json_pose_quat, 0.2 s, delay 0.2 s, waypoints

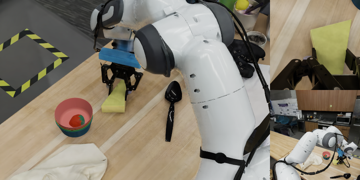R 549 -218 30, -18 46 -87, 92 39 1, 53. Camera -100 472 1157, 42 -50 -76, -77 -64 0
{"arm": {"position": [0.549, -0.218, 0.030], "rotation": [0.208, -0.535, -0.806, -0.146], "gripper": 0.053}}

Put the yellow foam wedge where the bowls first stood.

{"arm": {"position": [0.545, -0.220, 0.029], "rotation": [0.216, -0.541, -0.802, -0.135], "gripper": 0.079}}
